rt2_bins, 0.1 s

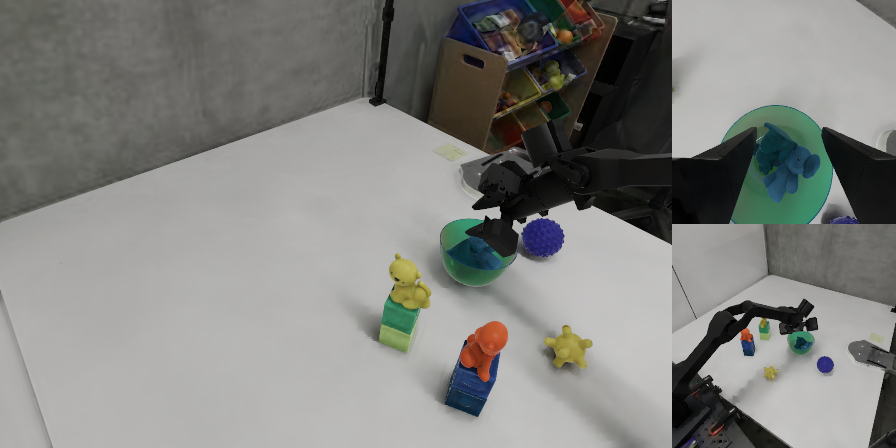R 607 -138 146, 66 14 -74, 45 -86 24, 60. Camera 299 490 675, 57 -51 -65, -65 -76 2

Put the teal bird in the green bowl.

0 118 128 145 129 131 115 37
